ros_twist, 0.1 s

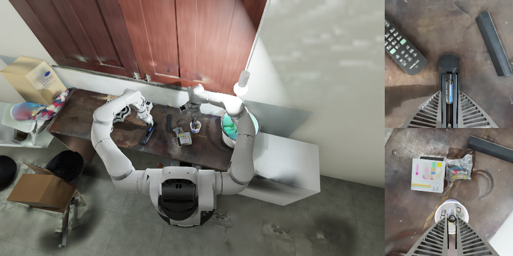R 557 -50 142, 1 0 -100, 94 34 1, 13. L 554 280 72, 8 -3 -100, -35 -94 0, 25. Camera -200 -41 1403, 49 0 -87, 2 -100 1

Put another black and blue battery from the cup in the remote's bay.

right_twist: {linear: {x: -0.004, y: 0.002, z: -0.001}, angular: {x: 0.05, y: 0.02, z: 0.00}}
right_gripper: {position: 0.011}
left_twist: {linear: {x: 0.000, y: 0.000, z: 0.000}, angular: {x: 0.00, y: 0.00, z: 0.00}}
left_gripper: {position: 0.027}
